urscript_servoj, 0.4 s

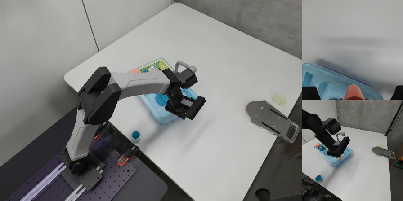R joints -17 121 94 -45 15 70, 443 -142 193, 21 -34 -92, -98 -5 -20, 38. Camera 65 -321 897, 40 36 -84, 66 -75 0
servoj([-0.2989, 2.1152, 1.6413, -0.7803, 0.2661, 1.2141])
rq_move(123)

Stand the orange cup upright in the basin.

servoj([-0.1832, 2.2902, 1.9328, -1.0129, 0.2703, 1.1470])
rq_move(140)
